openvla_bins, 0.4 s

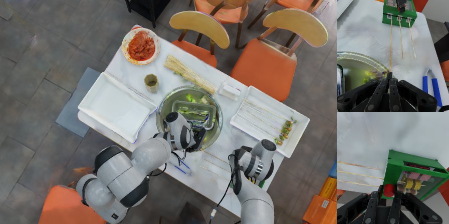R 403 358 1357, -11 60 79, 97 23 -3, 33. L 170 206 1412, 44 53 73, -46 83 -32, 2. Camera 1475, 0 -14 -99

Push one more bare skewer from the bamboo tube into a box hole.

128 128 128 128 128 128 94 131 129 128 128 128 128 1
